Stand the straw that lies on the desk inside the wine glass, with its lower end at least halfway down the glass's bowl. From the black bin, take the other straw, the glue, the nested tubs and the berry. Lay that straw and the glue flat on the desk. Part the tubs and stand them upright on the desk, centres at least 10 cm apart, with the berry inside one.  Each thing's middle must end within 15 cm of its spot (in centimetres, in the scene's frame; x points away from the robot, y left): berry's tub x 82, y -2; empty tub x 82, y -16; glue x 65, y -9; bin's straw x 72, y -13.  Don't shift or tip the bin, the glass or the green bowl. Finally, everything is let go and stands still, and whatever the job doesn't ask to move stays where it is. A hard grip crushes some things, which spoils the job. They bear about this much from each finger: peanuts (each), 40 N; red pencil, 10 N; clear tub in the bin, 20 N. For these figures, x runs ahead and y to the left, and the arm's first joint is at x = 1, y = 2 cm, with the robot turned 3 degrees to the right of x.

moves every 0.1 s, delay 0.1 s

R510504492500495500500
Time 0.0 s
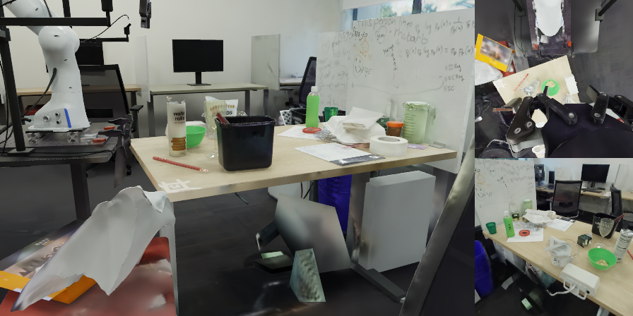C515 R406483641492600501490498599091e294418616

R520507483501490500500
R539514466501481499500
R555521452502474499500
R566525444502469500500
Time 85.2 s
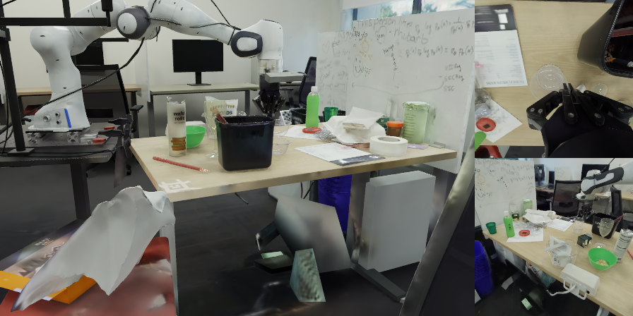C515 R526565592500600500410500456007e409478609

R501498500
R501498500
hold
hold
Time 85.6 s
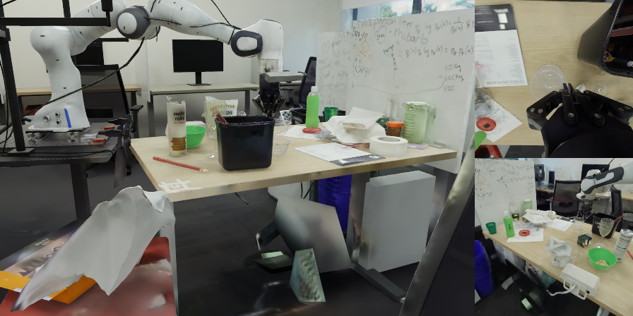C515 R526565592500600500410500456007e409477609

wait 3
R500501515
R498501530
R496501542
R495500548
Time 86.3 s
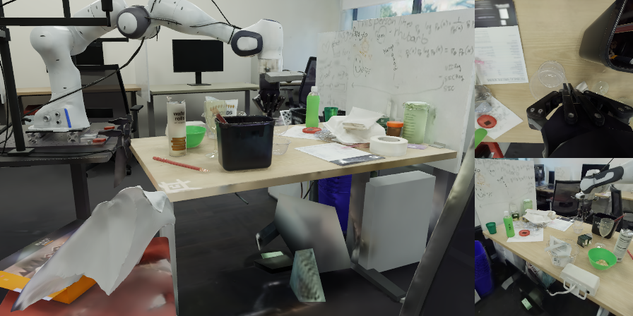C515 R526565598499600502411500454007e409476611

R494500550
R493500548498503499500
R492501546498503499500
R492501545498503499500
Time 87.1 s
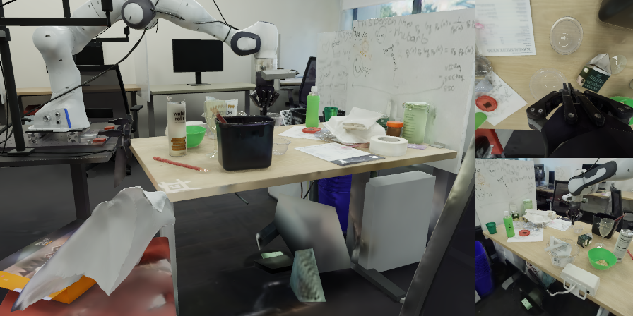C515 R523564629498600502411499454007e407468622

R494501543497503498500
R494502543497503498500
R494501542497503498500
R495502542497503498500
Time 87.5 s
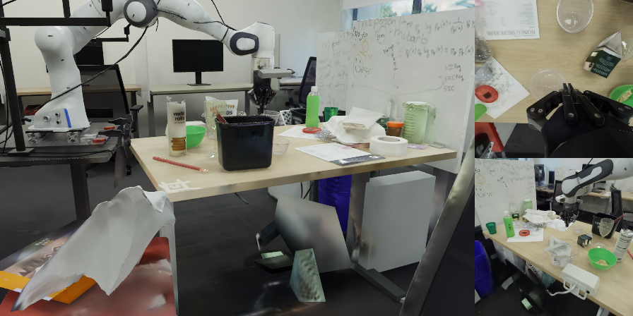C515 R521564643498600502411499454007e406466628

R496502542497503498500
R496503542497503498500
R497511540497502498500
R498519537497502498500
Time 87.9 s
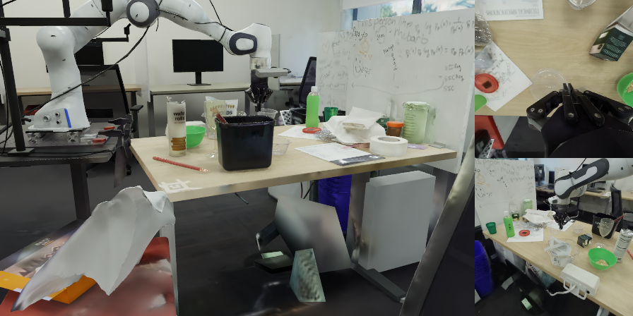C515 R519564658498600503411499454007e406466634

R500523529497503498500
R503531517497503497500
R507535506497503497500
R509534499497502496500
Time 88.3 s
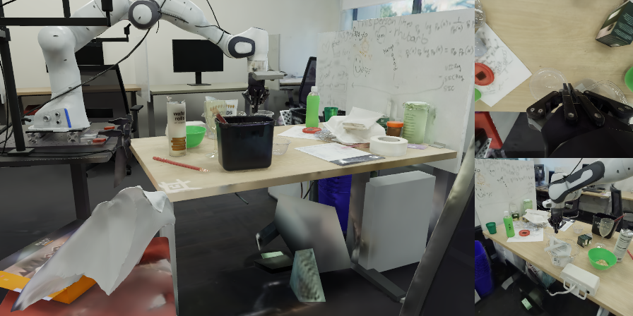C515 R516570666496600502411498454007e406468637

R510531496497502496500
R511526497497502496500
R511520497497502496500
R511517497497502496500
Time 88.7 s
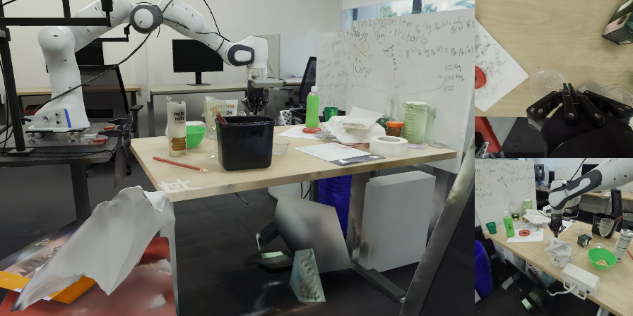C515 R516577666496600503411498454007e407471637

R511515497497502496500
R511516497497502496500
R512517497497502496500
R512517497497502496500
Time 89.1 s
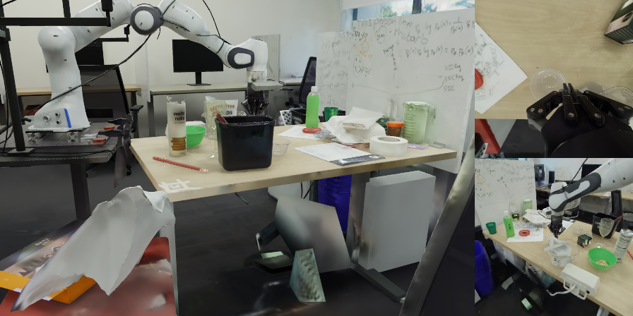C515 R515579666496600503411498454007e407473637

R512515497497502496500
R512512497497502496500
R512509497497502496500
R511507497497502496500
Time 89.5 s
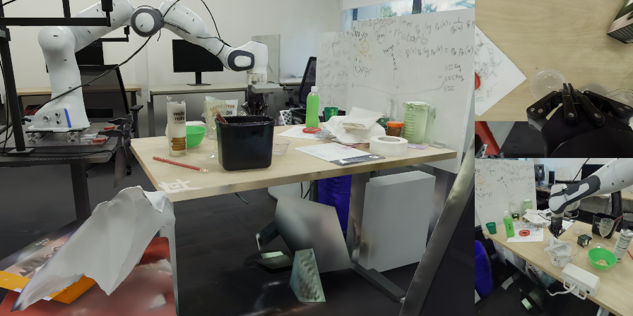C515 R516581666496600503411498454007e407474637

R511507497497502496500
R511507497497502496500
R509507498497502497500
R506506499498501498500
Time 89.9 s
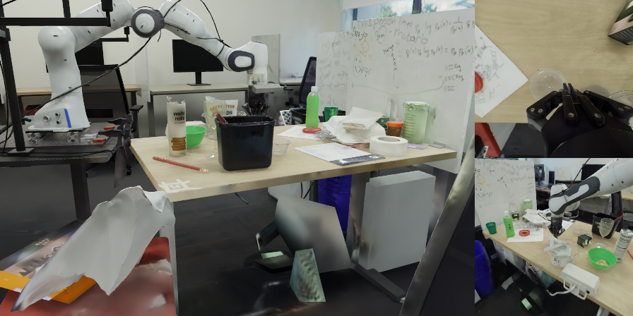C515 R518582665499600501410499456007e408475638

R503503500
R502501501
hold
hold
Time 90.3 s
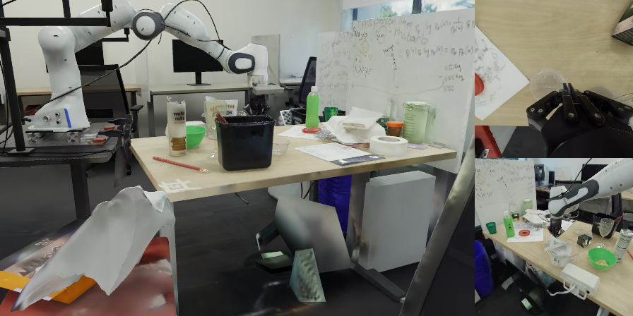C515 R519583666500600500410500456007e408477638

R499499499
R498499499
R498500499
R498500499
R498500500
R498500500
R498500500
R498500500
R498500500
R498500500
R498500500
R498500500
R498500500
R498499500500500501520
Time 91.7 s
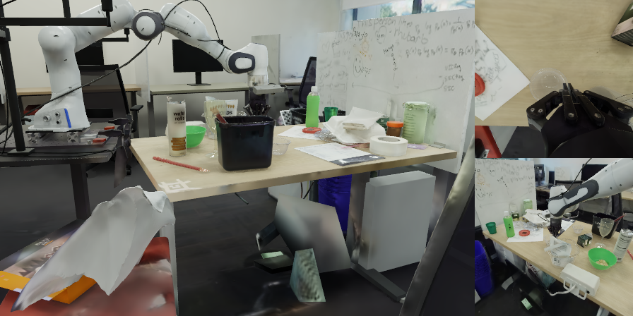C515 R519583665500600500410500456007e408477638

R498499500500500500520
R499499500500500500517
R499499500500500500507
hold
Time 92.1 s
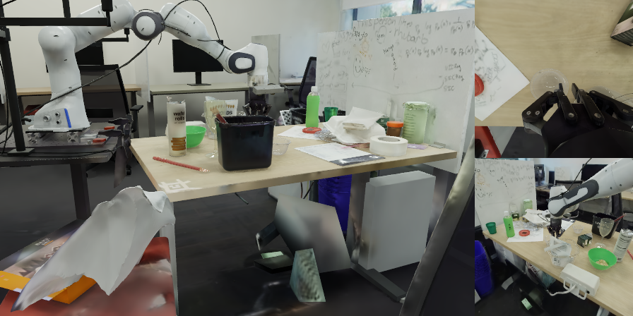C515 R519583665500600500410500456027e408477638

hold
hold
hold
hold
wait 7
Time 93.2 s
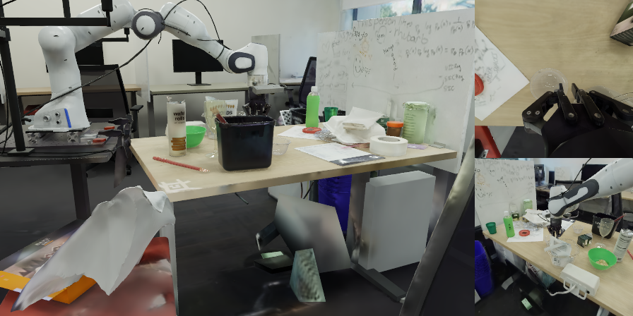C515 R518583665500600500410499456026e408477638

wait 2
R501490500
R501480500
R500460494500503500506
R497444488499506501506
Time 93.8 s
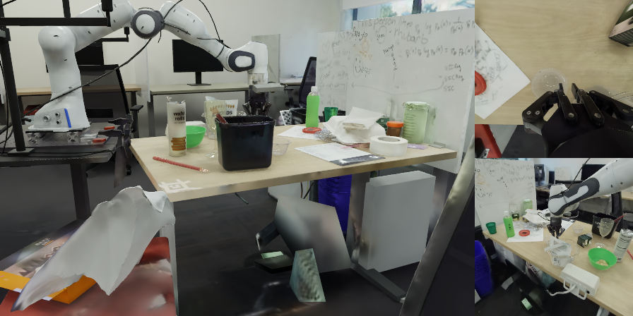C515 R519579665501600500410501456028e407473638

R491431469498515502500
R485425453497523504500
R479428437497528504500
R476433429497531505500
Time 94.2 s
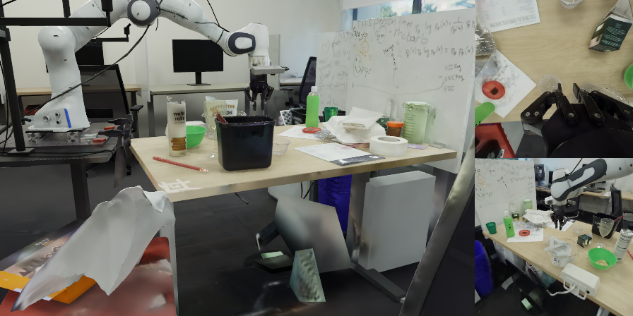C515 R519557653501600496404500473033e404462635

R473446423496533505500
R472456420496534505500
R471469418496534504500
R472478416496534504500
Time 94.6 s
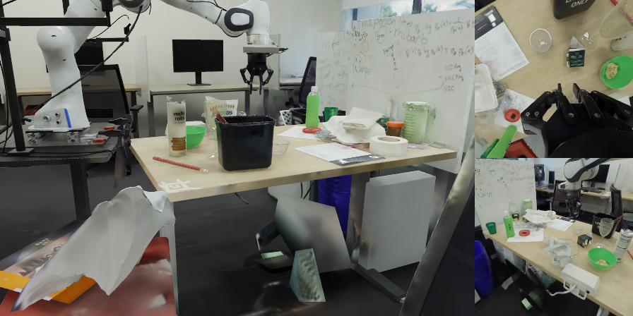C515 R514541627496599490400497507033e399450628

R472484415496533504500
R473485416497533503500
R475485417497533503500
R476484418497533503500
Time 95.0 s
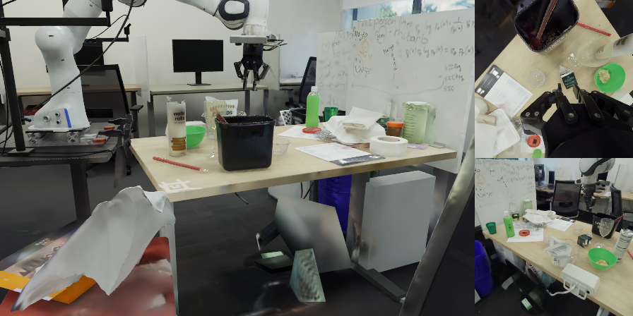C515 R507535597490599487409496541033e396445621

R478484418496533503500
R481483418496532503500
R483487418496533502500
R485492417495534502500
